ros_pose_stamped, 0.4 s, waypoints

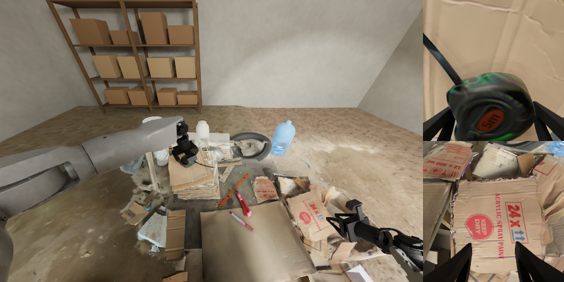R 431 -463 118, 74 20 -64, 26 -97 0, 45. L 680 195 223, 5 -5 -100, -53 85 -6, 78. Base. Camera 153 61 727, 81 1 -58, 1 -100 0
right_pose: {position: {x: 0.4306, y: -0.4634, z: 0.1177}, orientation: {x: -0.899, y: -0.119, z: -0.418, w: 0.055}}
right_gripper: {position: 0.0454}
left_pose: {position: {x: 0.6797, y: 0.1947, z: 0.2229}, orientation: {x: -0.274, y: 0.961, z: -0.028, w: 0.016}}
left_gripper: {position: 0.0777}
base: {forward: 0.0000, left: 0.0000, turn_left: 0.000}

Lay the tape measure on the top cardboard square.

right_pose: {position: {x: 0.4306, y: -0.4635, z: 0.1178}, orientation: {x: -0.899, y: -0.119, z: -0.418, w: 0.055}}
right_gripper: {position: 0.0456}
left_pose: {position: {x: 0.6767, y: 0.1978, z: 0.2075}, orientation: {x: -0.274, y: 0.961, z: -0.024, w: 0.010}}
left_gripper: {position: 0.0371}
base: {forward: -0.0001, left: 0.0001, turn_left: 0.000}
